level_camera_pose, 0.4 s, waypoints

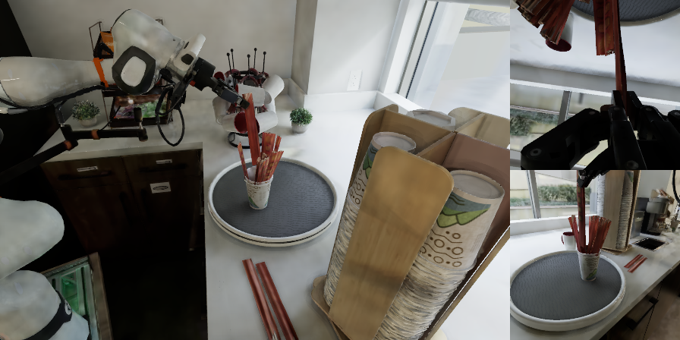R -31 276 719, 80 60 8, -19 12 98, 7. Camera 633, 0 57 82, 100 0 0
R492569430580560508481512598007

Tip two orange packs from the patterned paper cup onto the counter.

R488543429578562506484511598000
